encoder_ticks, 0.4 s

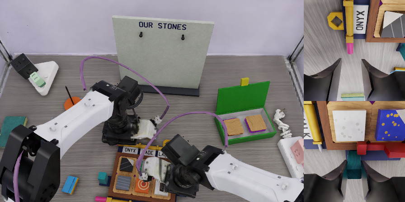R joints 43 95 55 -36 -9 -37, 213 -93 36, 6 28 -96, 99 -14 2, 22. L joints -31 123 99 -63 5 67, 363 112 63, -1 -10 -99, -99 14 -1, 33. Camera -11 2 861, 54 -1 -84, -1 -100 1
2539,3133,2674,1639,1946,1625,22,1700,3450,3178,1327,2104,2812,33

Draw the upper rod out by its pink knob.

2539,3133,2674,1639,1946,1625,0,1708,3479,3175,1363,2126,2822,32
